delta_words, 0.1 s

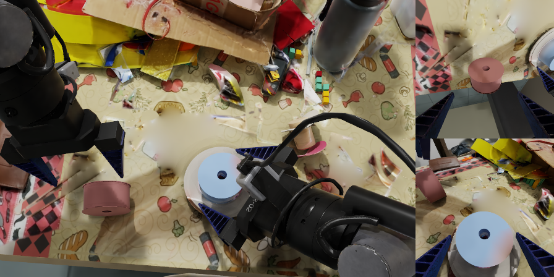R 23 795 203, -72 49 49, 56 0 83, 103. L -175 736 193, 26 91 -33, 97 -25 6, 103. Camera 835, 0 95 32, 100 0 0

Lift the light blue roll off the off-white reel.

R left 2 down 1 away 1 ccw 1 close 40 L right 0 tipaway 0
